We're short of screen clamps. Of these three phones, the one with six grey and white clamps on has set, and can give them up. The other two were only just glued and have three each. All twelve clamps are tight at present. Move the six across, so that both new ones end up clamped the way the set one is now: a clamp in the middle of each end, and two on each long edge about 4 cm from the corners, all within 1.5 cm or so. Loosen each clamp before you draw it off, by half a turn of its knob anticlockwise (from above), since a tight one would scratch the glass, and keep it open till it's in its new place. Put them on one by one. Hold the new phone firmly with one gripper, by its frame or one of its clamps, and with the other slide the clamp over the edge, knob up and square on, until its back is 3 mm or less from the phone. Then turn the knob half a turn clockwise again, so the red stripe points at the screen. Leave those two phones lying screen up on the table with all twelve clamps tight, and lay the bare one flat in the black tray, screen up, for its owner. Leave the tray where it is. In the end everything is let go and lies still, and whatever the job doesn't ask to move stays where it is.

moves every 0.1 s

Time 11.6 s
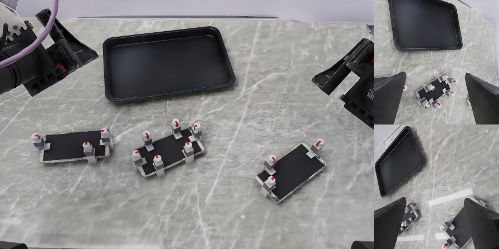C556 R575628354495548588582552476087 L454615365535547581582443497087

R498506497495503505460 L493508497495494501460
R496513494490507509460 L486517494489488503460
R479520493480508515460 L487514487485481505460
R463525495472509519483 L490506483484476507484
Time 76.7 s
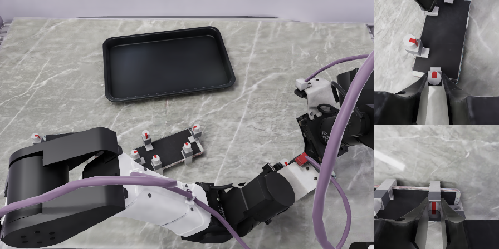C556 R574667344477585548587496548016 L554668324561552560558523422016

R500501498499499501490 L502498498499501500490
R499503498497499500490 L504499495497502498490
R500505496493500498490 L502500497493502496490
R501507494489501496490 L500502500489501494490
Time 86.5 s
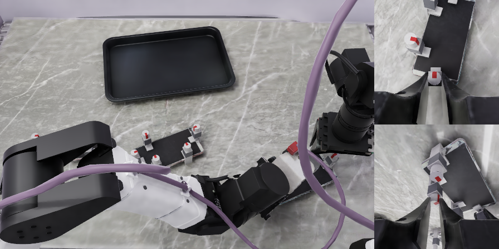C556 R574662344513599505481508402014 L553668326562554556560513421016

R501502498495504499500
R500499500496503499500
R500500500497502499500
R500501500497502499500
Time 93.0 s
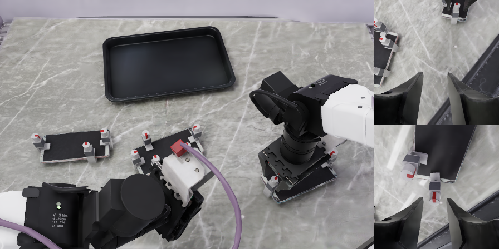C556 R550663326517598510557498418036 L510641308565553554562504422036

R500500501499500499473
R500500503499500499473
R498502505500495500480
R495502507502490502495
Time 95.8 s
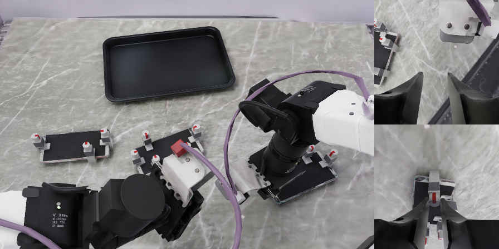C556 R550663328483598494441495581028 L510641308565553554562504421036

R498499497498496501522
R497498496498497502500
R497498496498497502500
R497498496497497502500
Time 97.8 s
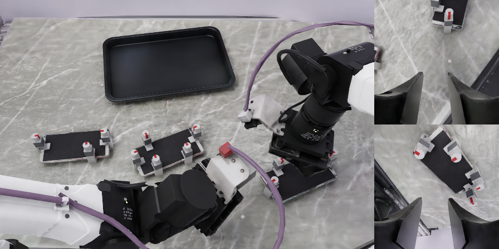C556 R565650330486599505534500594040 L526653313564557552560505420036

R518499531509554502500 L543500518502501493500
R516504539511554504500 L544500519501501493500
R514508546513554505500 L544500519501501493500
R518523544509550503492 L546503520501500494500
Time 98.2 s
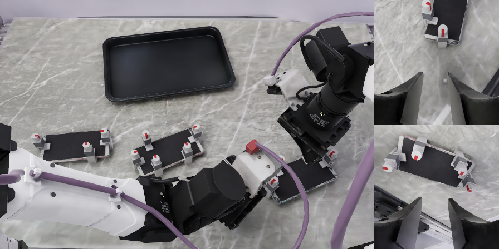C556 R570651337488598517574497567039 L537658318565557551559505420036

R521537539504547501492 L547506521501500495500
R518535528501535500494 L537502516501500495500
R513526521501524499500 L526497512501500495500
R506510517504514499500 L514490507502500495500
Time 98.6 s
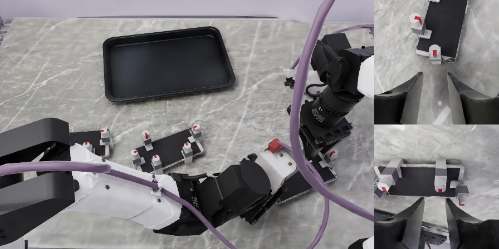C556 R574661342493599516591499542033 L546664321564558551559505419036

R504502514506509499500 L511486506502500494500
R504501511505507498500 L509487505502499495500
R505501510505506498500 L508489505501499495500
R505501509505505498500 L507490505501499496500
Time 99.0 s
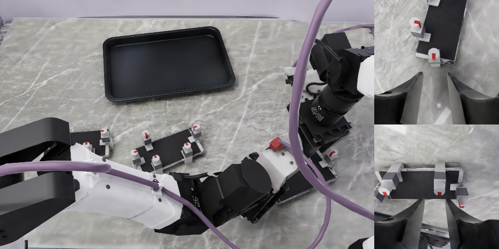C556 R574661343493598517592499539033 L546663322565557551559505419036

R505501509504505498500 L507490505501499496500
R504501507504504498500 L507490504501499496500
R503501505502503499500 L504493504501499497500
R502501502 L502497502
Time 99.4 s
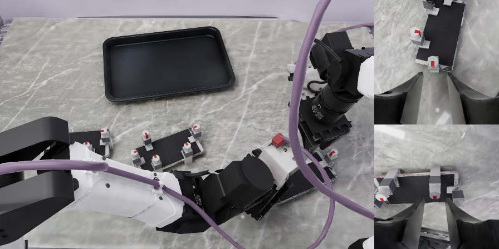C556 R574661345495598521593497535033 L548660322567554551559503420036

hold
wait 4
R498504503501499500500 L502502503500500499500
R497507507502499500500 L505503506500499498500
R497513508 L507508508
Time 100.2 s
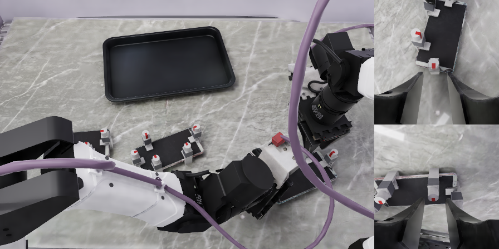C556 R575662346496597522594496535033 L549661323567553552560503420036

R496518507500499500500 L509511510500498499500
R496521504 L509512508
R497520502498499499500 L509513507
R497515501 L507509505
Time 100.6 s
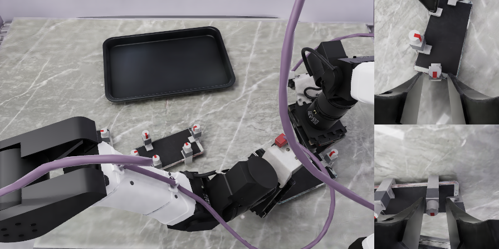C556 R575667346496598520594497535033 L551665326566554553561503421036

R497511502499499499500 L505506504500499500500
R498506502 L504501503
R498504501 L503497502
R497502501
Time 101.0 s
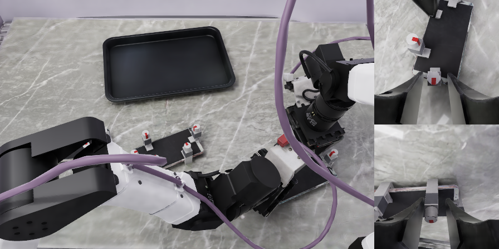C556 R575670346497598519594496535033 L553667327566553553561503421036

R497502500
R497502500 L498501500
R497501500 L498501500
R497501500
R498501499
hold
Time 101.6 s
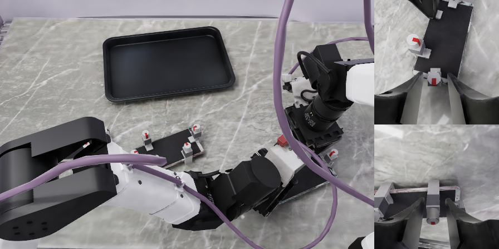C556 R574670346497598519593496535033 L553667327566553553561503421036

hold
hold
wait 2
R499500500500500500468 L499501500500500500464
R499500499500500500468 L499501500500500500464
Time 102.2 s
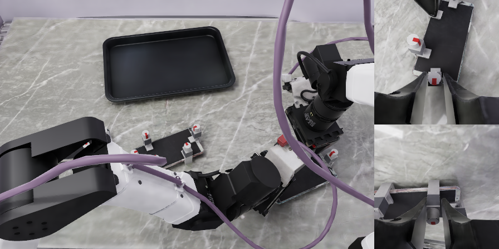C556 R574670346497598519593496535019 L553667327566553553561503421020

R499500499500500500479 L499501500500500500476
R500500499500500500485 L500501500500500500485
R500500499500500500485 L499501500500500500485
R499500499500500500485 L499501500500500500485
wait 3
R500498500498500504490 L501498501499515502490
R501496500496500508490 L503494501498529505490
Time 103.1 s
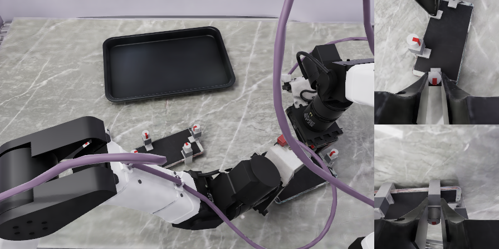C556 R574670346497598519594496535016 L553667327568554551558503419016

R501496500497500507490 L503494501498528505490
R499496500497499507490 L503495498499521504490
R498497499497498505490 L505495493500513502490
R498497499497498504490 L507494490500509502490
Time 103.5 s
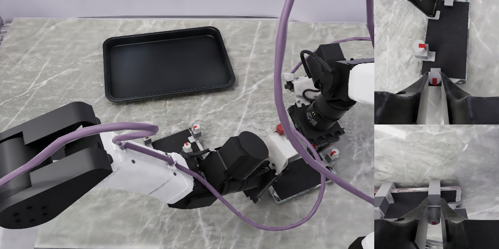C556 R574670346495598519594498535016 L552667331573556540546503411016

R498497499497499504490 L509492493500507501490
R498497499497499504490 L512491494500506499490
R500497502499500503490 L511493494501506498490
R502497505501501501490 L510495494501506498490
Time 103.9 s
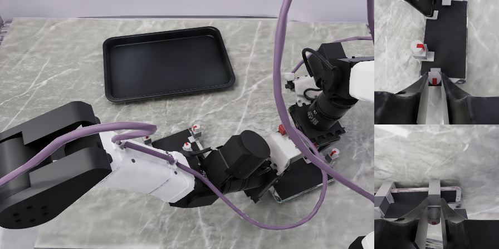C556 R575670346493598517594501535016 L552666330573557539545503411016

R500499504502501498490 L510494494502505496490
R499502502503500496490 L511492494503505494490
R498504501502500495490 L507497492502505495490
R498505499502500495490 L502502491502505496490
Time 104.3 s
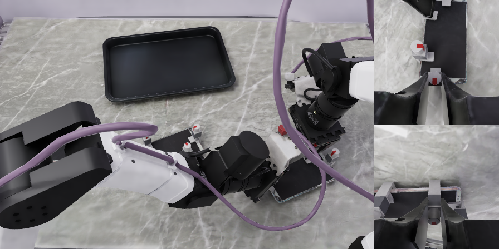C556 R575670346494598517594500535016 L552666330574556539545503411016

R498505499502500495490 L502502492502505497490
R499505499502501497490 L503501492501505498490
R499505499502501498490 L504501492501505499490
R499505500 L504501492501505499490
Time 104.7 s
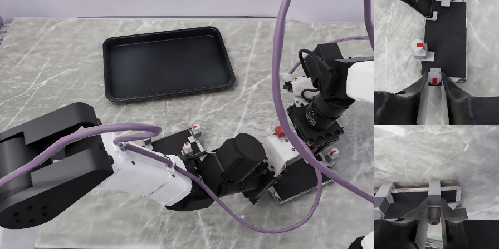C556 R574670346495598518593498536016 L552667330575554539545503411016

R499505499 L504501492501505499490
R499505499 L504501492500504499490
R499504499 L503501494500504499490
R499504500 L503501495
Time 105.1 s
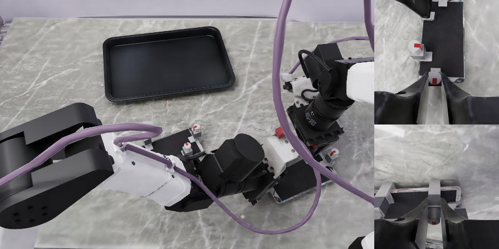C556 R574670346496598518593498536016 L552667329576553538543503410016

R499505500 L502501496
R500504500 L502501497
R500504500
R500504500
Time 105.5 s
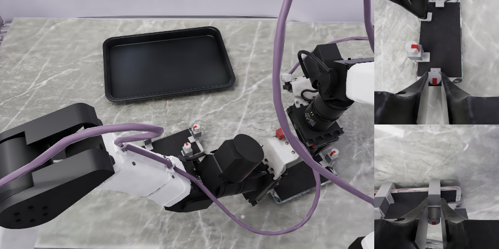C556 R574670346496598518593497535016 L553667329577553536541503409016

R500504500
R500503500 L500501499500500500521
R499501500 L499501499500500500521
R500501500500500500521 L499501499500500500519
R500501500500500500521 L498501500
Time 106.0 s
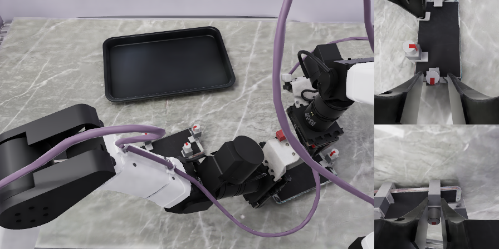C556 R574670346496598518593497535016 L553667328577553536541503409036

R500501499500500500520 L496501500499499502500
R500501499 L493502500499499503500
R502499494498500499500 L485494496498499504500
R503497490496500498500 L476486492498499505500
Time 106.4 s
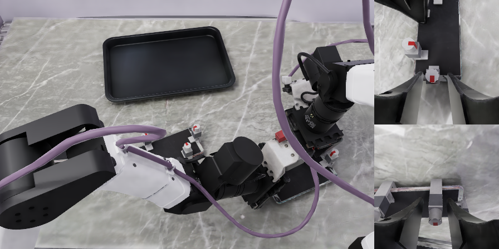C556 R574671345496598517593498536036 L551668327576555535541503409036

R503485487495497498500 L461473486498499505500
R504474485495494498500 L453456482499499503500
R501459488498481498500 L438450476499499503500
R497446495503468500500 L426456471498498505500
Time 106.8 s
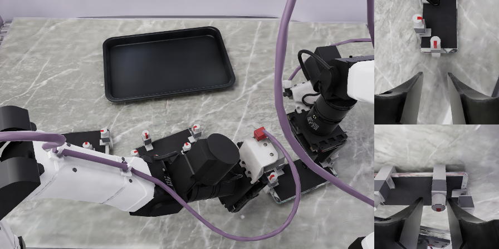C556 R575667341496599510591500541036 L537657322575556535540503409036

R484446495506452501500 L419459468499498504500
R473453490507440501500 L420459468500498502500
R471469482504438500500 L435470475
R475480480502440500500 L449482482499498503500
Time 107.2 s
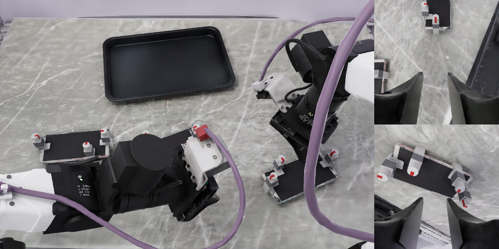C556 R567656339488599511559498581036 L517640312579550535540503408036

R480486483502445500500 L461493488498498505500
R480488486502446501500 L466499490498498505500
R479490485503446502500 L473500493498498505500
R480492483502447502500 L480500495499498503500
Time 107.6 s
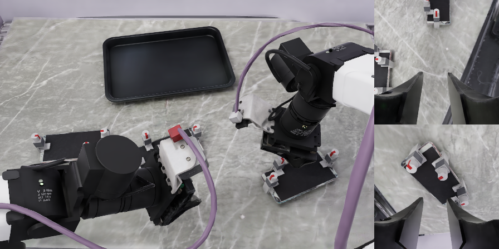C556 R560654336484599504512498599036 L510637309579550535540503408036

R480493484503447503500 L485502497499498504500
R479495483503446503500 L487505498498498504500
R479499481502450503500 L489504499499497503500
R480502479501454503500 L491502500499497502500
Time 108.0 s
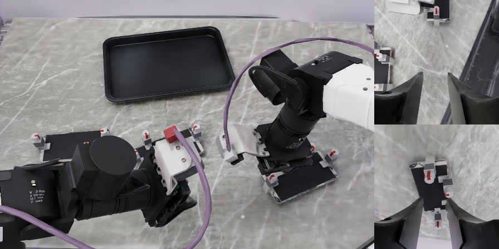C556 R553655332481598497465496594036 L508637309578551535539503408036

R487502482500467502500 L492503500499497502500
R493500488500479502500 L492503501499497502500
R498497494501488502500 L492503502499497502500
R500495496501493502500 L492503501499498502500
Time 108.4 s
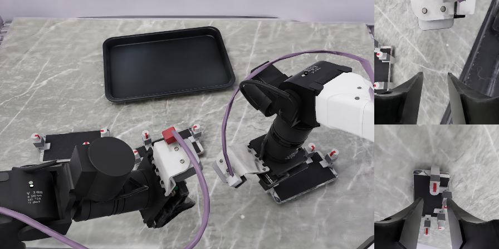C556 R550656330481598493447496585036 L507637309578552535540503408036

R500495496501495502500 L495502501
R500494497501496501500 L497502501
R500495496500497501500 L498502502
R500495497
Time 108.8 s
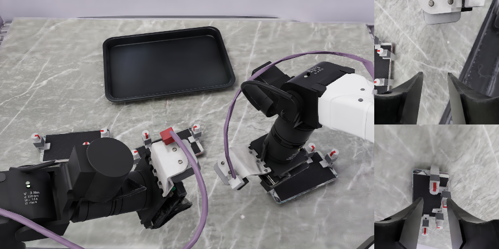C556 R550656330480598493444495583036 L506638308577553536540503409036

R500497498
R500498498
hold
hold
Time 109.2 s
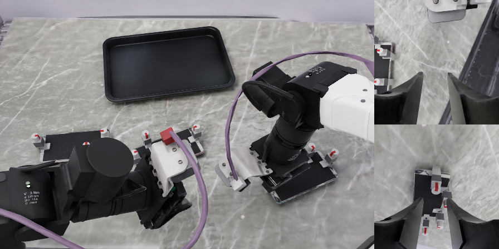C556 R550655329480598492443495582036 L506638308577553536540503409036

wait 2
R499499502
R499499502
R499499502
R499499502
R499499502
R498504506502500501500
R496509510503500502500
R498516508502500501500
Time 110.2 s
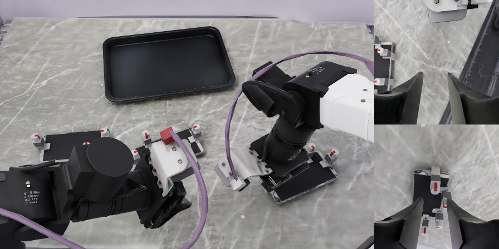C556 R549655330479598493443494582036 L506638309577553536541503409036

R501523505500500499500
R504525500498500497500
R505524497497500496500
R504518498498500497500
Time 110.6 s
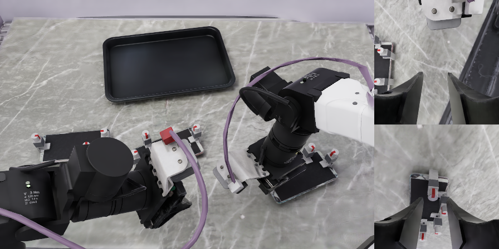C556 R549659330480598493443494582036 L506638309577553536541503409036

R504514499
R505512500
R505511500
R505511499498501497500
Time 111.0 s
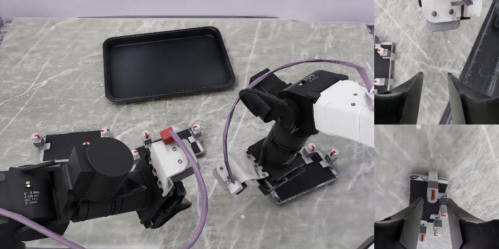C556 R549660330480598493443494582036 L506638309577553536541503409036

R504510499498500498500
R503506500
R502502501
R502500501
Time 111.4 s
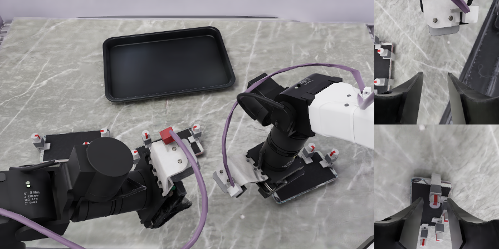C556 R549663329481598491443496582036 L506638309577553536541503409036

R502499501
R502499501
hold
hold
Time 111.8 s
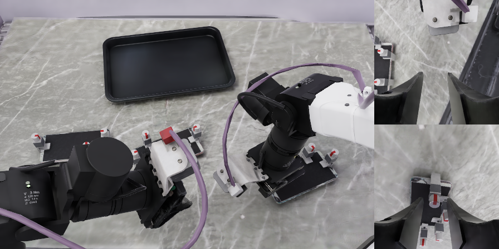C556 R550663330481598491443496582036 L506637309577553536541503409036

hold
hold
R501499500500500499472
R502500501500500499472
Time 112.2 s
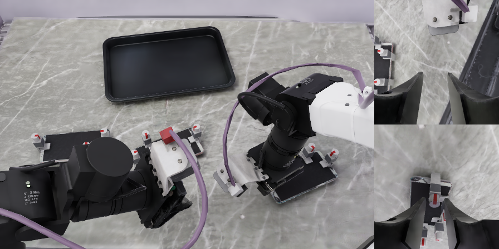C556 R550663330481598491443496582021 L506638309577553536541503409036

R501500502501500500480
R500499503
R498501507502505501500
R497503509503510501500
R499507509503525500504
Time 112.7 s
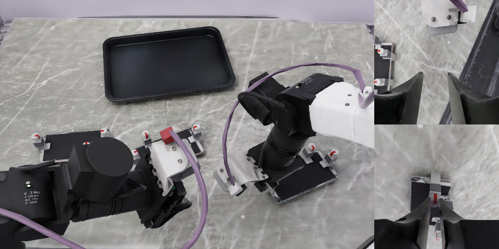C556 R550663330481598492445496584014 L506638309577553536541503409036

R501511510503538500500
R501511510502555500500
R501510511502567500500
R502510510502578500500
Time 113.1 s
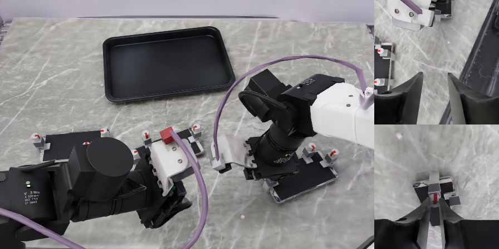C556 R550663330479598500479496598014 L506638309577553536541503409036

R503510510501585500500
R505511507500589500500
R507511505500591500500
R509511502499592499500
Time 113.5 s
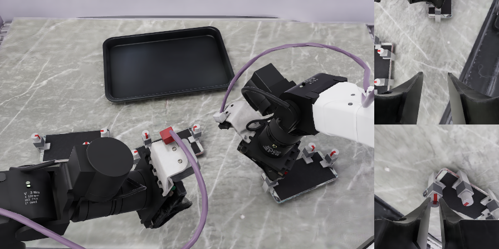C556 R551663330486598516561496579014 L506638309577553536541503409036

R510511500498592498500
R511512498498593498500
R512512497498593497500
R511512496498592498500
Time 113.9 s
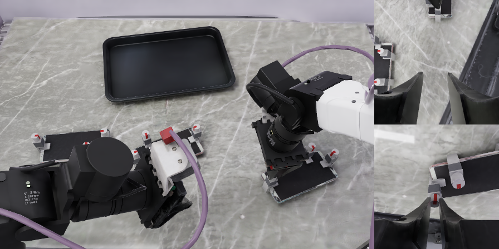C556 R551663330501598521600497508014 L506638309577553536541503409036

R511512495497590498500
R509511494497583498500
R507511493496576499500
R505511494497559498500
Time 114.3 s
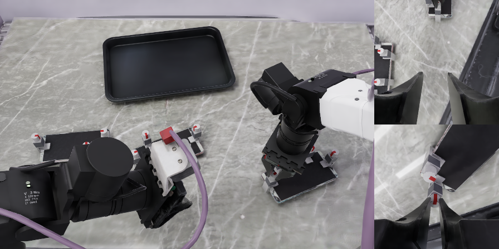C556 R551663329513598516583498445014 L506638309577553536541503409036

R503511494497545499500
R502510495497529498500
R501510496497518498500
R501507496497510498500
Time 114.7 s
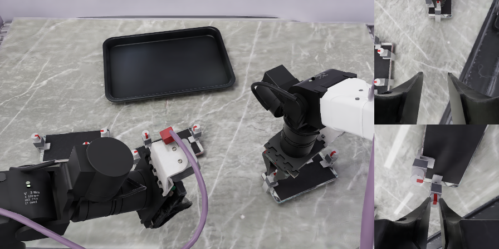C556 R551663329517598510560498420014 L506638309577553536541503409036

R501505497497506498500
R500502498498504499500
R498499501499503499500
R498499501499503500500
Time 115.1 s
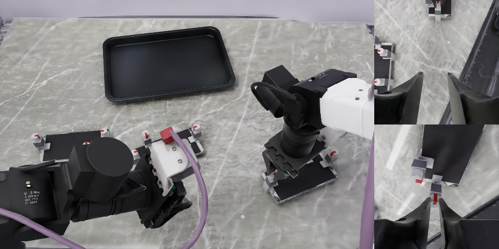C556 R551663329517598510558498419014 L506638309577553536541503409036

R498499501499503500500
R498499501
R498499501
R498499501
R498499501
R498499501
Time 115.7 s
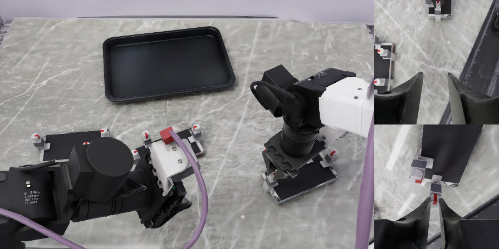C556 R551663329518598509557497418014 L506638309577553536541503409036

R498499501
R498499501
R498499501
R499499501
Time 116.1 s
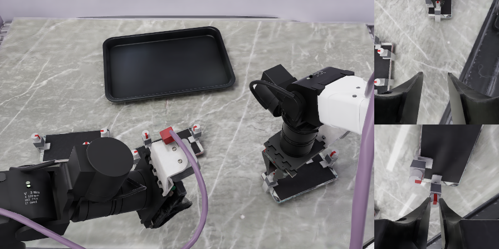C556 R551663329518598508555497417014 L506638309577553536541503409036

hold
hold
R499499501501499500523 L489512496494496506500
R499499501501499500523 L478524493487493511500
R499499500500499500519 L458526496478483515500
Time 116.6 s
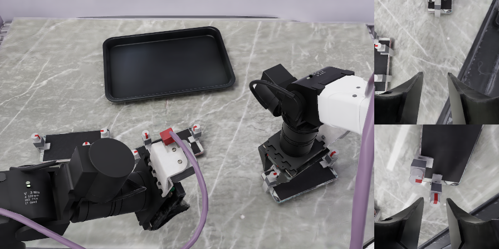C556 R550663329517598508555497417035 L504640308574558535543500410036

R501500500 L442523500471473518500
R503499496498500498500 L427509510467459516500
R506498492497500497500 L422495516466449513500
R501489495498500498500 L419490524467441510500
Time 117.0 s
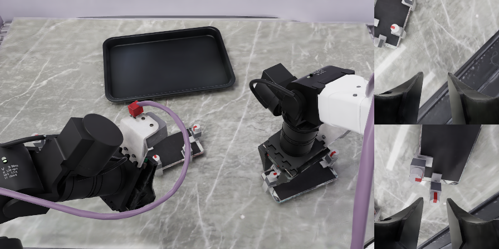C556 R550662329517598507555496417036 L490643314554575539569487429036

R497482500500500499500 L418491527469437509500
R487480503501498500500 L428498519472444509500
R480484502500495500500 L439502509474451508500
R475490499499494499500 L448503502477457506500
